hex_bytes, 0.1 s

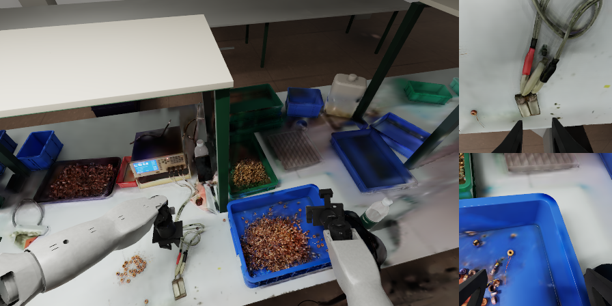R 363 831 438, 9 62 78, 99 -14 1, 89. L -205 854 294, 11 97 -21, 98 -6 20, 25. Base. Camera 986, 0 75 66, 100 0 0

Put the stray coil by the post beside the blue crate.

80080080080080080002A800800800800800800B6683E8017F0
